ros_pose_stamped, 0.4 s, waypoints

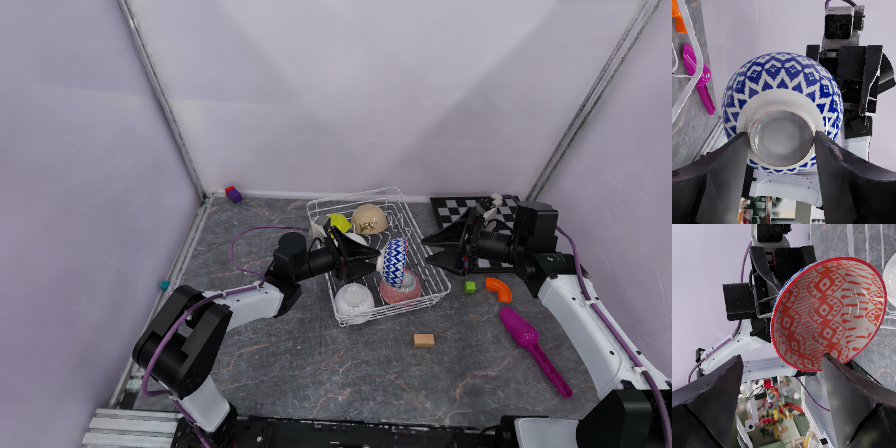R 317 -127 310, 42 86 -28, -4 -29 -96, 60. L 330 -13 246, 41 -91 -2, 2 -1 100, 48. Camera -120 47 885, 65 3 -76, 5 -100 0
right_pose: {position: {x: 0.3166, y: -0.1272, z: 0.3101}, orientation: {x: -0.786, y: 0.145, z: -0.160, w: 0.579}}
right_gripper: {position: 0.0601}
left_pose: {position: {x: 0.3296, y: -0.0129, z: 0.2461}, orientation: {x: 0.696, y: 0.156, z: 0.144, w: 0.686}}
left_gripper: {position: 0.0482}

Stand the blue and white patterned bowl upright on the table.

right_pose: {position: {x: 0.3254, y: -0.1249, z: 0.3113}, orientation: {x: -0.781, y: 0.165, z: -0.178, w: 0.575}}
right_gripper: {position: 0.0600}
left_pose: {position: {x: 0.3293, y: -0.0126, z: 0.2459}, orientation: {x: 0.698, y: 0.158, z: 0.143, w: 0.684}}
left_gripper: {position: 0.0301}
